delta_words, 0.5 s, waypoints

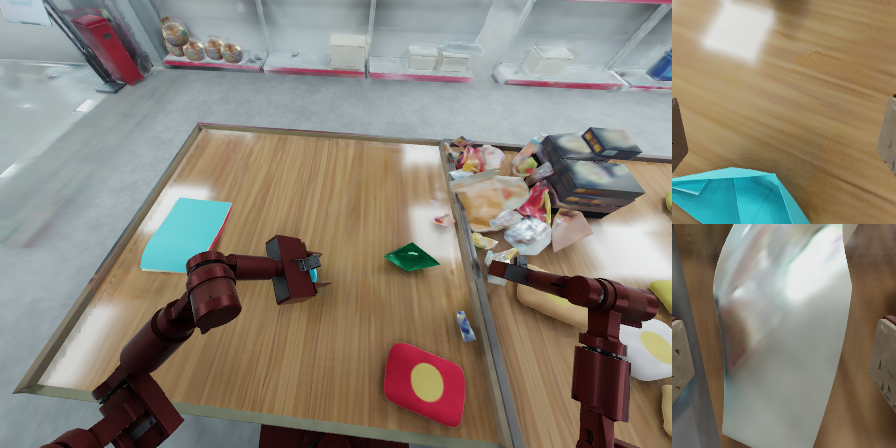R 533 678 251, 20 87 46, 94 -4 -35, 65. L -34 564 212, 60 75 27, 30 9 -95, 70. Base. Head 0 58. Camera 744, 1 85 53, 100 -1 0

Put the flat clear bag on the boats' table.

R left 1 down 31 near 3 cw 4 close 1 L right 0 tipaway 0 close 2 B500500500
